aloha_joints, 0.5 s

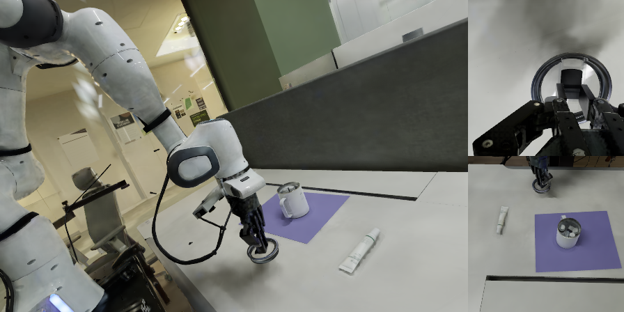R joints -25 31 2 -139 -1 169 30, 428 -179 73, -1 1 -100, 80 59 0, 22. Camera 169 -671 429, 49 85 -19, 76 -53 -39
[-0.441, 0.549, 0.043, -2.429, -0.014, 2.944, 0.529, 0.25]

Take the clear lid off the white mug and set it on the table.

[-0.475, 0.634, 0.028, -2.456, -0.017, 3.072, 0.502, 0.00]
